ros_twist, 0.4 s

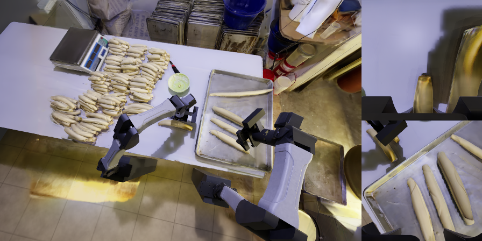R 283 -345 192, 31 42 -85, 78 -63 -2, 74. L 388 34 36, 18 0 -98, -98 0 -18, 32. Camera 113 -75 794, 30 7 -95, 21 -98 -1

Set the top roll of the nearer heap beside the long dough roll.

right_twist: {linear: {x: 0.000, y: 0.000, z: 0.000}, angular: {x: 0.00, y: 0.00, z: 0.00}}
right_gripper: {position: 0.074}
left_twist: {linear: {x: -0.004, y: 0.002, z: -0.025}, angular: {x: 0.03, y: 0.04, z: 0.01}}
left_gripper: {position: 0.029}
